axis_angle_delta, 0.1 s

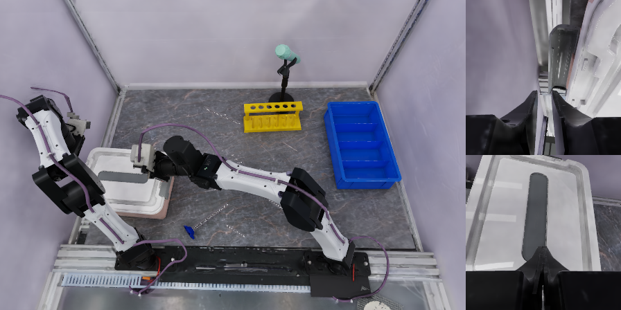R 219 293 218, 8 96 -27, 98 -2 22, 0. L 250 551 172, -5 17 -99, -8 -98 -16, 14. Camera -154 -13 967, 50 4 -87, 3 -100 -4

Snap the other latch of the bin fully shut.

right position: 0.1 1.0 -2.1; rotation: -0.27 0.93 -0.23 12.6
left position: 0.0 0.0 0.6; rotation: 0.64 -0.77 -0.04 0.7; gripper: 1.4
